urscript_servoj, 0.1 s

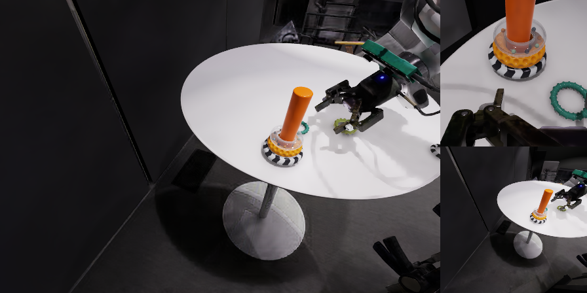R joints -12 32 5 -120 73 126 35, 574 86 72, 18 79 -59, 98 -22 1, 88. Camera 294 519 431, 62 -29 -73, -42 -91 0
servoj([-0.2159, 0.5588, 0.0789, -2.0910, 1.2755, 2.1963, 0.6099])
rq_move(0)

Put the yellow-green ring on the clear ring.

servoj([-0.2736, 0.6085, 0.0345, -2.0347, 1.1886, 2.0939, 0.5933])
